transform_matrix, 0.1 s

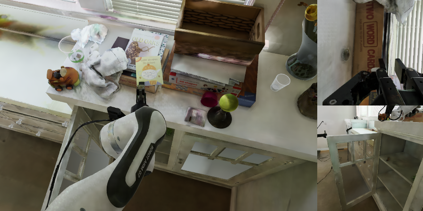R 754 -105 456, 97 5 -23, 23 0 97, 22. Camera 332 -178 1112, 46 1 -89, 3 -100 0
matrix: -0.050 0.230 0.972 0.754 0.999 -0.004 0.052 -0.105 0.015 0.973 -0.229 0.456; gripper: 0.022

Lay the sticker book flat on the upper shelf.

matrix: -0.049 0.214 0.976 0.766 0.999 0.011 0.048 -0.110 0.000 0.977 -0.214 0.455
